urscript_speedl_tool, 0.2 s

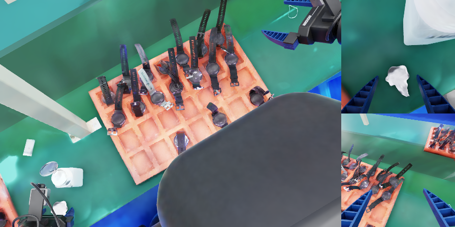R 275 659 402, -64 60 48, 60 1 80, 102. L -330 876 -94, -1 95 30, 100 0 4, 75. Camera 897, 0 97 22, 100 0 0

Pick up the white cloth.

speedl(in_tool([0.000, 0.000, 0.000, 0.00, 0.00, 0.00]), a=5) # right
rq_move(0) # right
speedl(in_tool([-0.003, 0.002, 0.011, 0.00, 0.00, 0.00]), a=5) # left
rq_move(65) # left
